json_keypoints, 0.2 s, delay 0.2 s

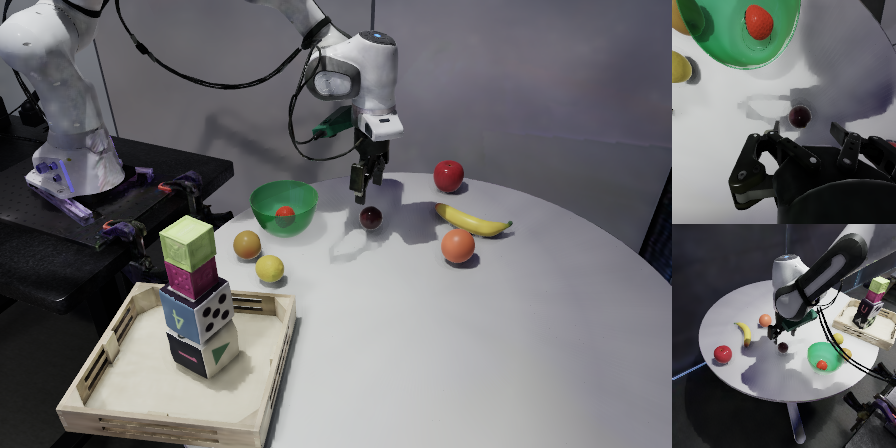R 615 183 88, -2 0 -100, 7 100 0, 88. Camera 954 -795 721, -32 76 -57, 92 39 0
{"arm": {"points": [617.4, 182.9, 207.5, 611.0, 129.5, 87.4, 618.2, 237.3, 87.6]}}

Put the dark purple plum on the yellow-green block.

{"arm": {"points": [621.3, 182.7, 206.2, 617.0, 129.0, 86.1, 624.9, 236.6, 86.2]}}
